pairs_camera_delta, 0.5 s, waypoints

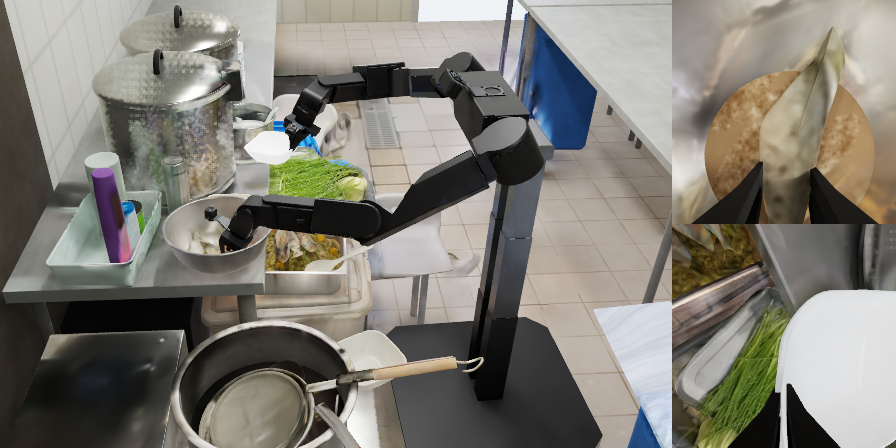R -133 -233 2173, -39 79 48, -85 -50 14, 3. L -290 83 1899, -45 70 56, 31 -47 83, 29. Camera 1164, 0 -83 -56

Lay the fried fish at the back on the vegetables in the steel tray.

R: position x=+0 y=+0 z=+0 rotation rx=-0.1 ry=+0.2 rz=-0.2 grip=-3 | L: position x=+10 y=-3 z=+0 rotation rx=+0.4 ry=-2.1 rz=-3.3 grip=-1
